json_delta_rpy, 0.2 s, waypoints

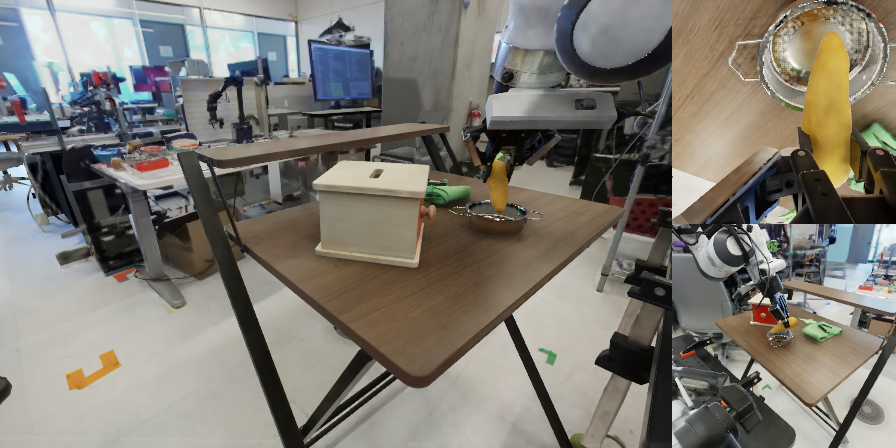R 578 -14 84, 24 -34 -91, 80 60 -1, 30. Camera 352 560 229, 69 -61 -38, -67 -74 -3

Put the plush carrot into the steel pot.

{"arm": {"position": {"x": 0.2, "y": -0.5, "z": -26.6}, "rotation": {"roll": 0.4, "pitch": -0.2, "yaw": -0.3}, "grip": 0.00}}
